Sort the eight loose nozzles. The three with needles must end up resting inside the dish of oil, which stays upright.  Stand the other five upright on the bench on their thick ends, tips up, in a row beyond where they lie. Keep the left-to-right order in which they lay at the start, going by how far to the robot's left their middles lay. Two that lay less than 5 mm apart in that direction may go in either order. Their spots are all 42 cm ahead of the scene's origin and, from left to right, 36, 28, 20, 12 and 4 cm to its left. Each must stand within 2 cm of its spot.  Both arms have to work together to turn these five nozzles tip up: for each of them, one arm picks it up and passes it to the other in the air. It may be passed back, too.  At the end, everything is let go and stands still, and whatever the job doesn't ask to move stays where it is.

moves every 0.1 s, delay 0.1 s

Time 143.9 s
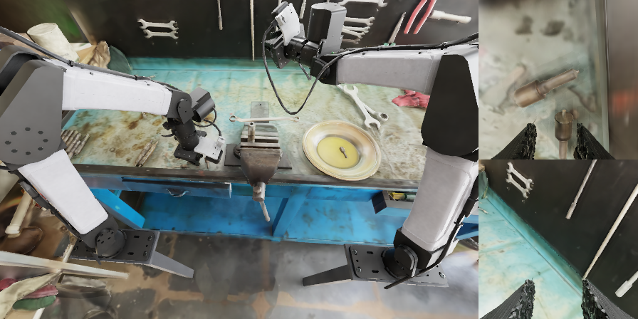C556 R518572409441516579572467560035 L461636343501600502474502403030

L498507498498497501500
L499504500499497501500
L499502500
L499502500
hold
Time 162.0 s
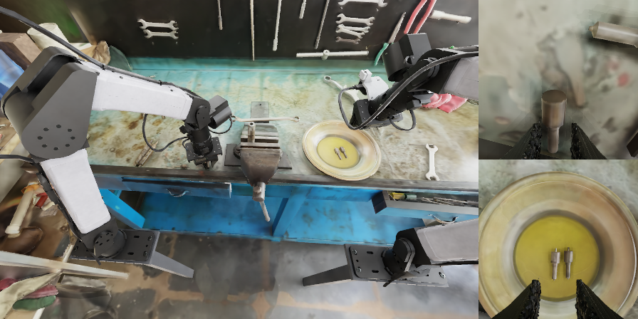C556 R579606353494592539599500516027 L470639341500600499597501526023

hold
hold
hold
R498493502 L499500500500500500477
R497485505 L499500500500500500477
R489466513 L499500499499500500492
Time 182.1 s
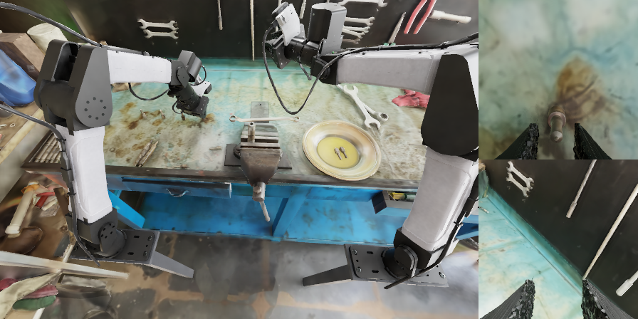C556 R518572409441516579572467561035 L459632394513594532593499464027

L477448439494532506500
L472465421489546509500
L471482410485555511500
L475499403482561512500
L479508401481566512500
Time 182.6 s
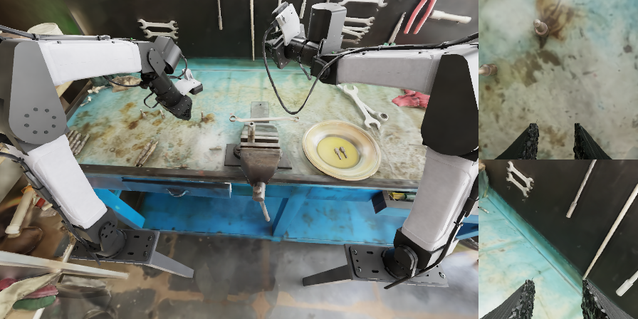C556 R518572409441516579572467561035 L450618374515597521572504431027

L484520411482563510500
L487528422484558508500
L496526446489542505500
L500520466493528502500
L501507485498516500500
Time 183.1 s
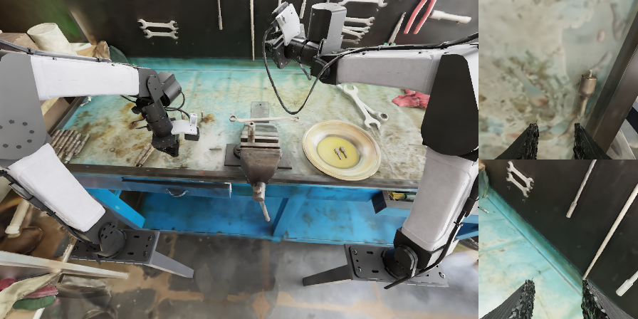C556 R518572409441516579572467561035 L445629346506599492517491402027

L501502493500509499500
L501500495500506500500
L500499494500504500500
L500499493499504500500
L500499493499503500500
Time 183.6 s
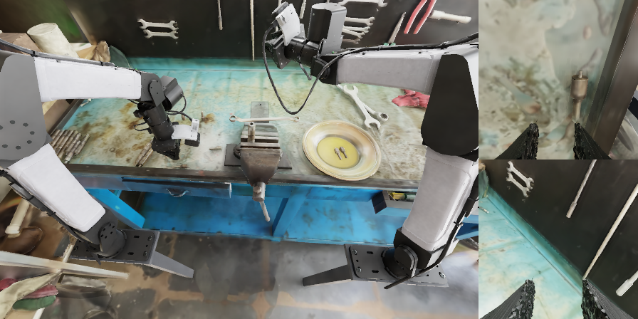C556 R518572409441516579572467561035 L445630345506599492509491401027

L500498494
L500497495
L499497497
L499496498
L499497498
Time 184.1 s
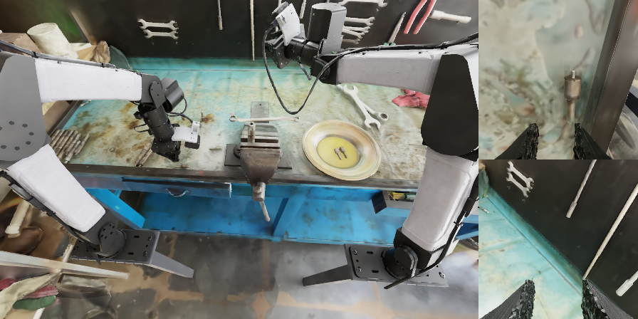C556 R518572409441516579572467561035 L445631344506599491506491401027

L499498498
L499499497
L499500497
L499500497
L499500498
hold
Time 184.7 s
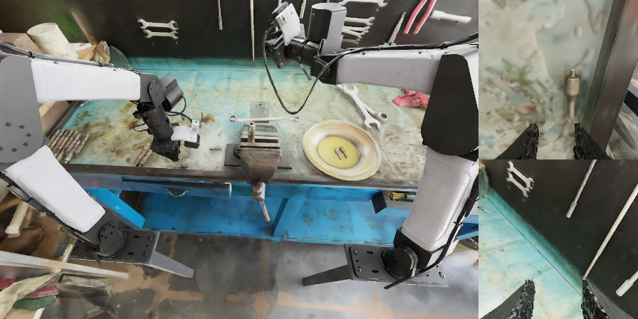C556 R518572409441516579572467561035 L445630344506599492506491401027

hold
hold
hold
hold
L499506497497500501485
L498513495495500502485
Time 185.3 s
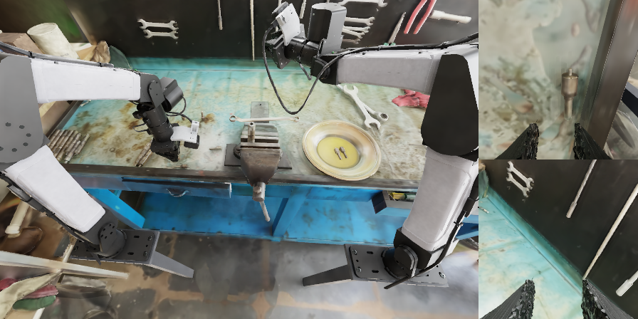C556 R518572409441516579572467561035 L445630343506599491506491401027

L498516494494500502492
L498519493493500503500
L498517494494500503500
L499513496495500502500
L499510497496500501500
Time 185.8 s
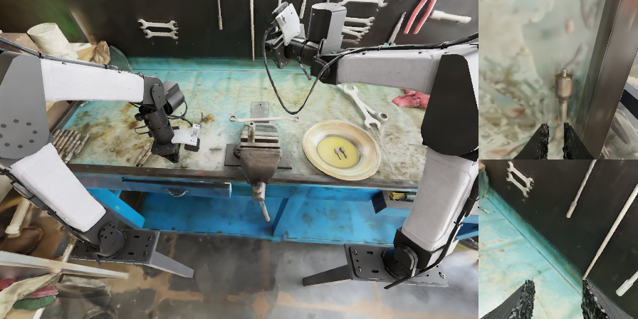C556 R518572409441516579572467561035 L444632342504599487506487401013

L500509498497500501500
L500509498497500501500
L500509498497500501500
L500508498
L500505499
L501502500
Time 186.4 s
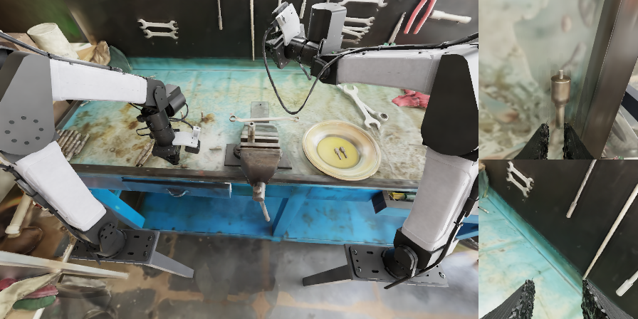C556 R518572409441516579572467561035 L444634341503599485506484401013

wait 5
L501501502
L501500502
L501500502
hold
hold
hold
hold
L500504499498499501500
L499507497496499502500
L499510496495500502500
L499510496495500502500
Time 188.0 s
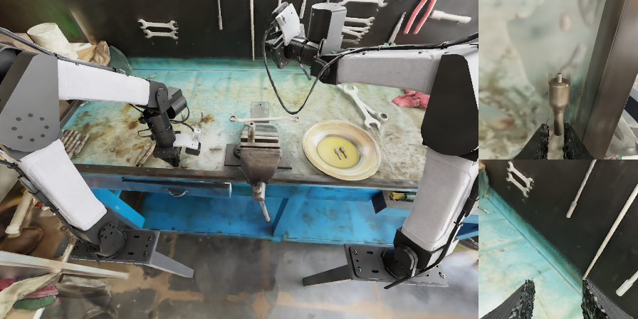C556 R518572409441516579572467561035 L444637340502598482506482402013

L499506498497500501500
L500503499
hold
hold
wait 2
R501500500500500500492 L500500500500499500487
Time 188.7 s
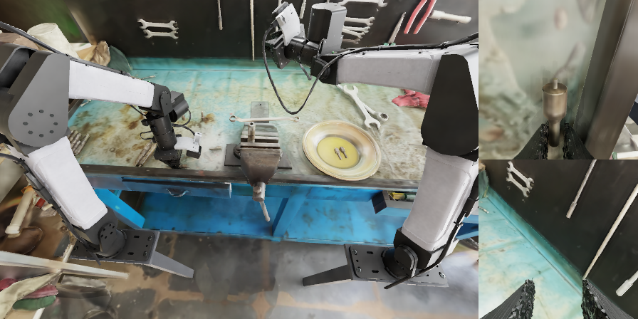C556 R518572409441516579572467561035 L443639339501598479507479403013

R500500500500500500492 L500500501500499500487
R500500500500500500495 L500500500500500500495
L500500500500500500495
R493500496502499497500 L500500500500500500495
R485500492505497494500
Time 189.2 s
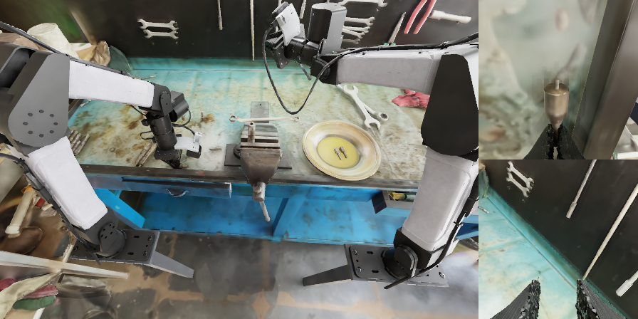C556 R518572409441516579572467561028 L444639340501598479507479403006

R467500482513492483500 L501493503503500499495
R448500471521487474500 L503485506506500498495
R437500465531482464500 L502465516508497496495
R436500464538479459500 L503444526511494495495
R442500468544479457500 L500421540512489493495
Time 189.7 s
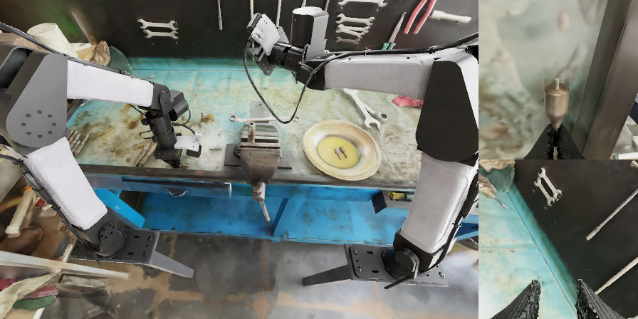C556 R504572402434516573555444562028 L444638340501598480507480402006

R445501472547478456500 L495408546512484492495
R443508472549478456500 L488407543509479492495
R438518471549477456500 L486410536506477491495
R434531468545478458500 L490413532506474490495
R432538467541479461500 L494417533506471488495
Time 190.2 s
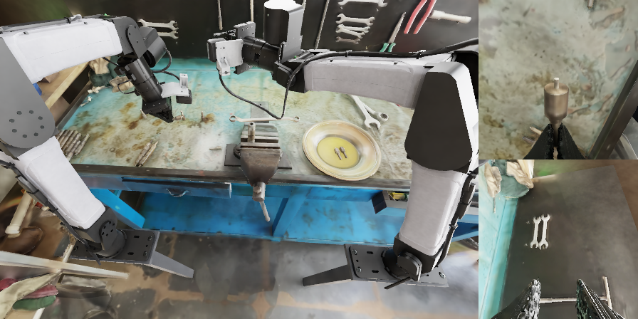C556 R480562387421507560500401511028 L443604364515599504527500404006

R446540474530485469500 L506430527505468487495
R459539481519489476500 L516438523506466485495
R478538492509494483500 L520457510504470487495
R489537499502497487500 L522471503504476489495
R494538502497499490500 L516484499502485493495
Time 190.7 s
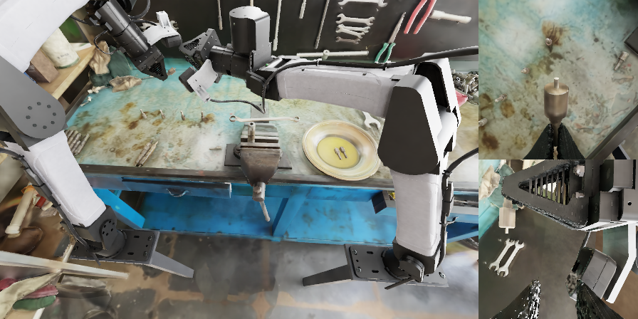C556 R463562378414507550476407471028 L446580376525594522559503420006

R495538503495499492500 L507485500503490495495
R495537503494499493500 L502485501505494497495
R495537503493500493500 L500485502505497497495
R496533503494500494500 L500485502506498498495
R498523501495500496500 L500485502506499498495
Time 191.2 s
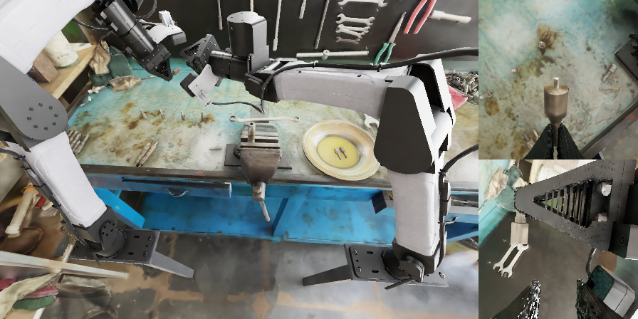C556 R462566378414510550473408471028 L449580376526594522567499426006

R499509500498500498500 L500485502506499498495
L500486502506500498495
R500497499 L500490502505500499495
R500497499 L500495502
R500497499 L500500502
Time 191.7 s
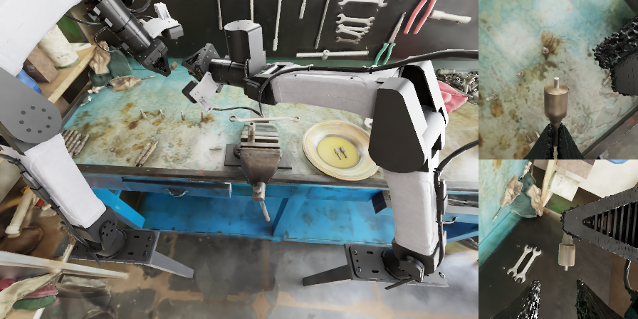C556 R462573379415516549468409475028 L449576376527593527568501427006

R500497499 L500503501
R500497499 L500503501
R500497499 L500503500
R500497499 L500503500
R500497499 L500503500
R500497499 L500503500
R500497499
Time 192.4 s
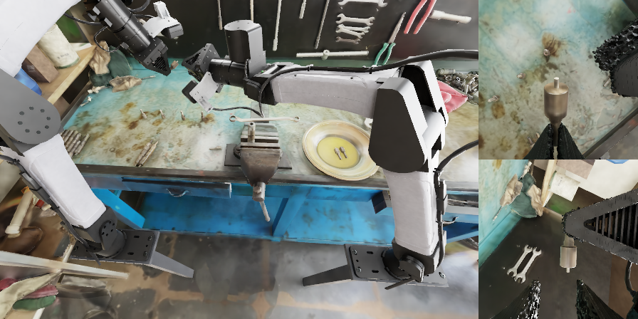C556 R462573379415516549468409475028 L449576376527592527568502427006

R500497499
R500498499
R500498500
R500498500
R500498500
R500498500
R500498500
R500498500 L506501498499502500495
R500498500 L512501495499503500495
R500498500 L519501493499506500495
R500498500 L522501491500507500495
R500498500 L517501493500505500495
R500498500 L512501495499504500495
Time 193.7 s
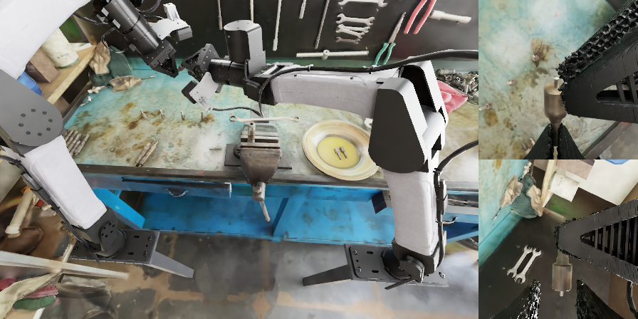C556 R462573378414516549468409475028 L455576374529592526564502423006

L505500498
R500498500
R500498500
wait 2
R500498500
hold
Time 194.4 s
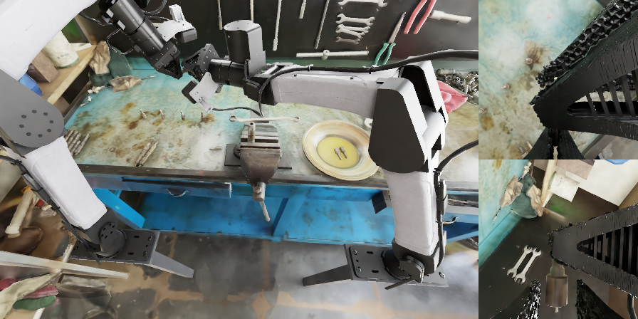C556 R462573378414516549468409475028 L458577372529592525561502421006

hold
hold
hold
hold
hold
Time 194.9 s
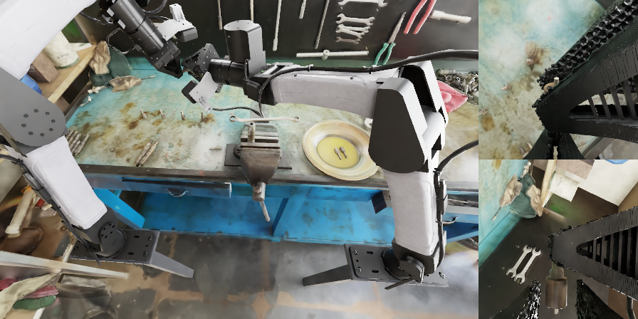C556 R462573378414516549469409475028 L458577373529592524561502421006

hold
hold
hold
R500499500500500500472
R500499500500500500472
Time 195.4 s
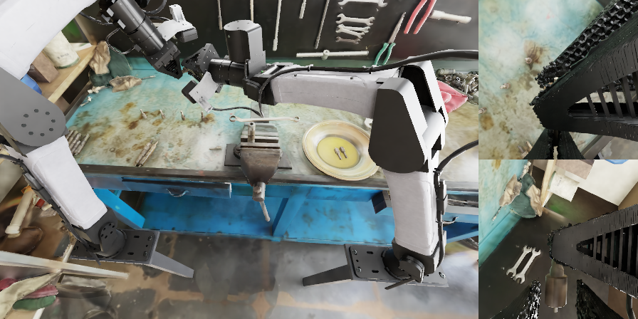C556 R462573378415516549468409475021 L458577372529593524561501421006

R500498499500499501487
R500498499500499501487
R500498499500499501487
R500498499
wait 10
L500500500501500500537
L500500500500500500537
L499500501501500501525
R503505503499502498490
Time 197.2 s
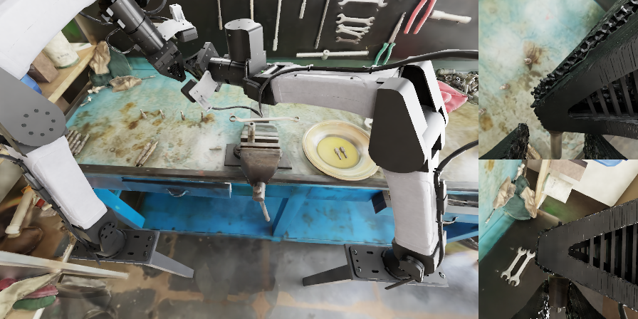C556 R461571378413513547472408473014 L458576372530592524561501421041

R503507503498503497490
R503507503498503497490
R503507503498503497490 L492504497500499501500
R503507503498502497490 L484507493
R508511499498502497490 L475510487
R512514495499502498490 L468503483504498499500
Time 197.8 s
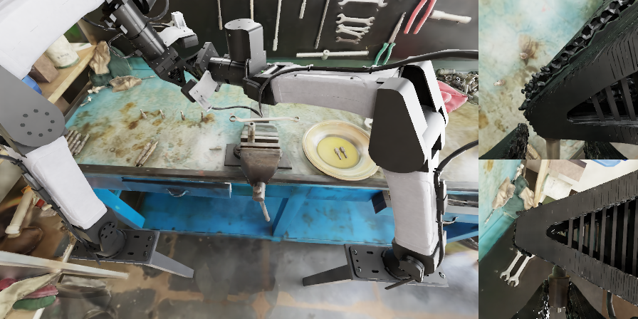C556 R461571378413513547471408473013 L456581371528594520561499420041

R519516491 L464503486507499498500
R522509491 L464508490508501498500
R528492498494506504490 L485526496508516504500
R535478506485511507490 L506542499508530510500
R548469513472521511490 L528549499508540514500
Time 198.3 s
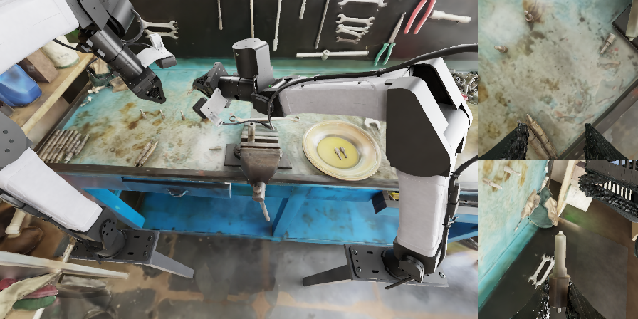C556 R468582373415523547466408482013 L443590364526595519558501419041

R559474514460527511490 L538551499509542517500
R565487511451532512490 L540551501509539518500
R566499509446535512490 L539554502509536519500
R567504507446539513490 L537554502509532517500
R568502504447542514490 L536554502508528516500
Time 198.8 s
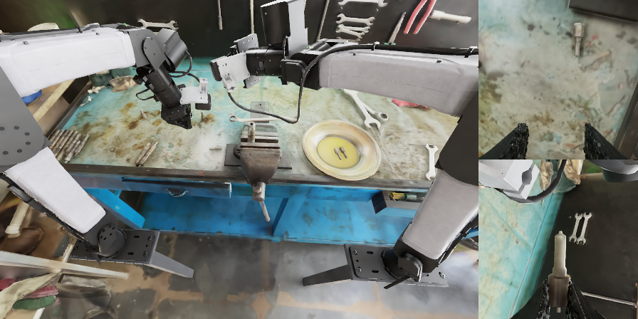C556 R487571378427534560480406529013 L459608360518597513513511401041

R571502498450545516490 L528550503507521513500
R572502494452547516490 L522547504506516510500
R574507489454549517490 L511535505506509507500
R574510486456551516490 L504526506505504504500
R576516480459553516490 L500515506504501503500
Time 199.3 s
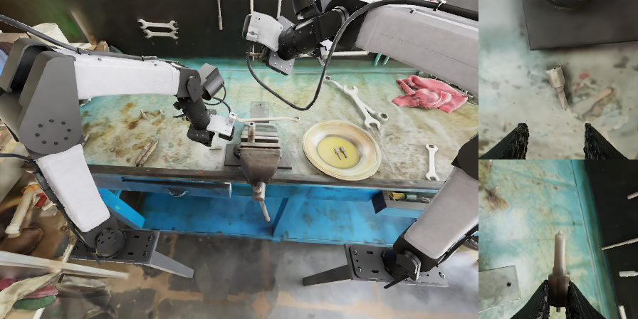C556 R514570380455563563531444577013 L472628358509599513481515403041

R576518476461554515490 L498509505503500503500
R577525469464556515490 L497507502502500503500
R578527466467557514490 L496507500501500503500
R576538459471555512490 L496507499500500503500
R575551453472553510490 L495507498500500503500
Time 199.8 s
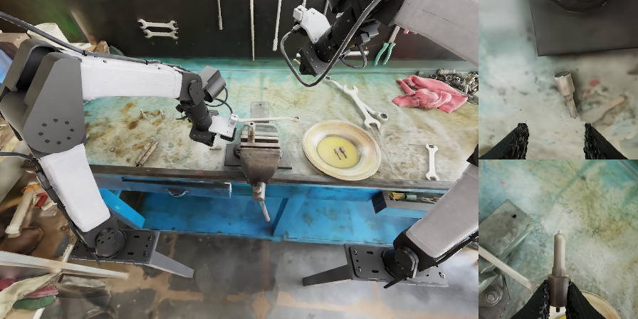C556 R539576374478581554580484558013 L473629360510598516480518404041

R566566450479537506490 L496507498500500503500
R557571453487523503490 L497505498
R544574459494511501490 L499502500
R530570471502505502490
R517569485506501503490
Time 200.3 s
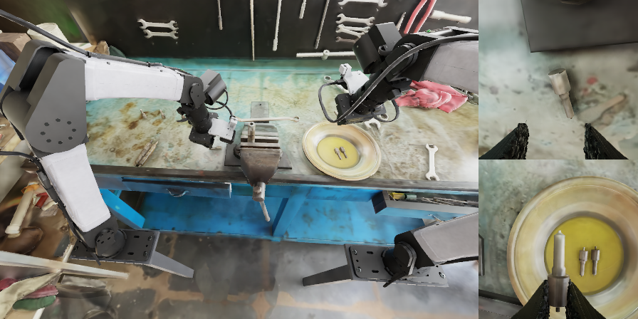C556 R569605351496594534599499516013 L472631359507598516480517404041

R510571491507499503490
R503561502507497503490
R498551508508497503490
R496535515508497502490
R496529513505497502490
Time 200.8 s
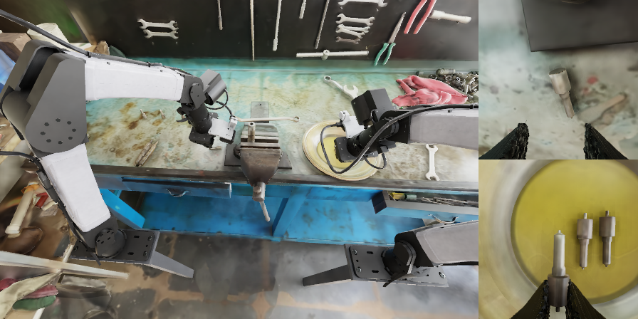C556 R574629343496593535599499513013 L472631360507598516480517404041

R496519509502497501490
R497512506501497501490
R498511501499497500490
R499512498497497500490
R499513495496497500490
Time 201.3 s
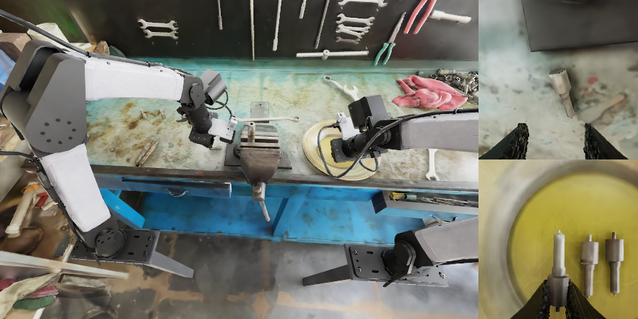C556 R573633347495591542599500513013 L472631360507598516480517404041

R499513495496497500490
R500512495496498500490
R500508496
R501503498
hold
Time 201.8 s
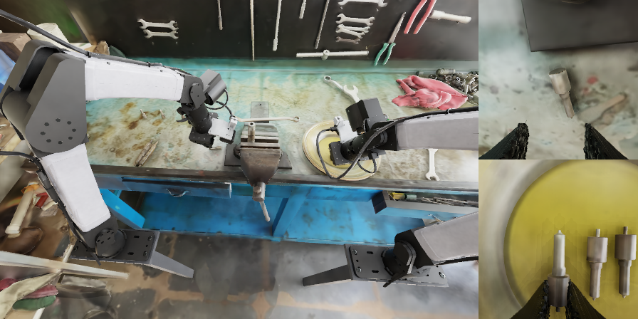C556 R573636346494592539599500515013 L472631360507598516480517404041

hold
hold
hold
hold
R500500500500500500515 L498508500497500502482
R500500500500500500515 L495515500495500504482
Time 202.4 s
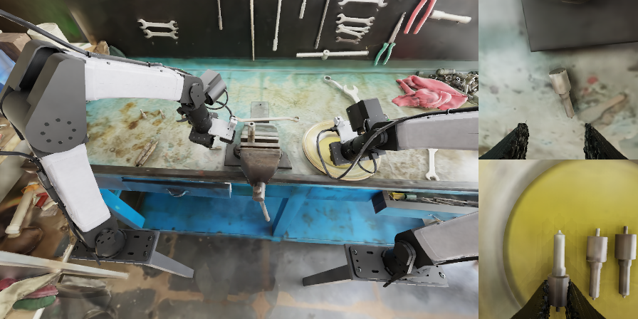C556 R573637346494592539599500515014 L472631359507598516480517404037

R500492500500500500513 L494521499494500505490
R500484501 L496519499495500504500
R500460504 L497511500497500502500
R500437508 L498505501
R500417517 L499500503
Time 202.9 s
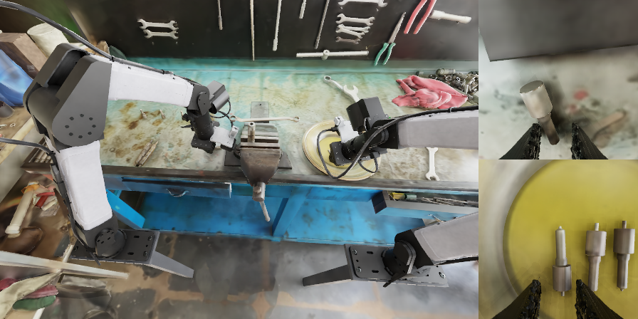C556 R573634346494593537599500515027 L471639358502600509478509403024

R501414515 L499500503
R503437503497499499500 L499500503
R503459493494499498500 L499500503
R503481486492499498500 L499500503
R502489487493500499500 L499500503
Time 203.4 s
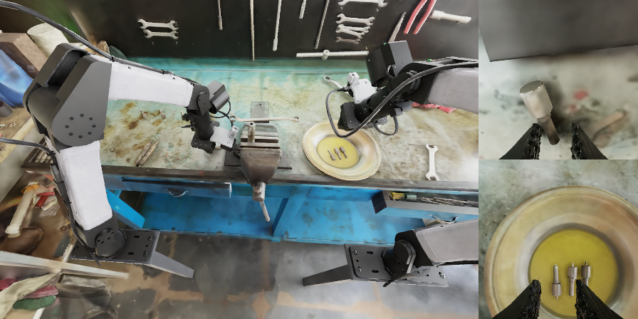C556 R573608355493590543599500515027 L471639358502600509478509403024

R502492491496500499500 L499500502
R501492494
R501491497
R501490497
R500491499
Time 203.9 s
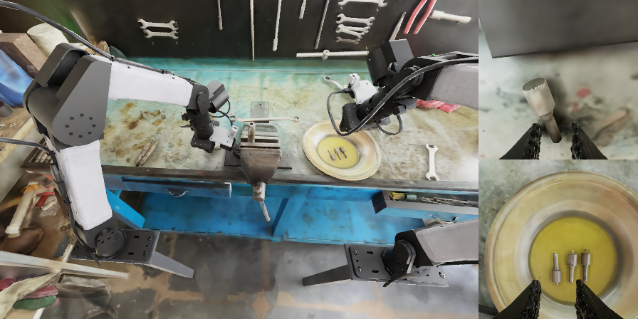C556 R573608352494592539599500515027 L470639358502600509478509403024

R500493499
R500496499
R500497499
R500497500
R500497501
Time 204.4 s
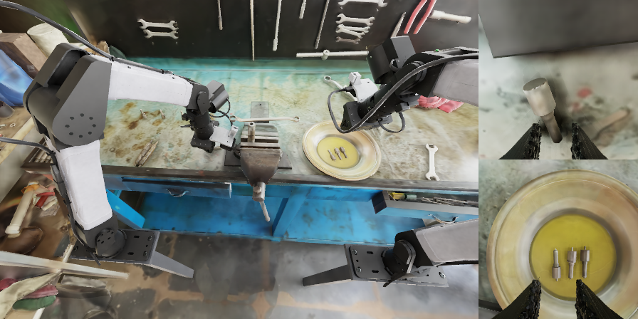C556 R573606352494592538599500515027 L470639358502600509478510403024

R500497501
R500497501
R500497501
R500498501
hold
hold
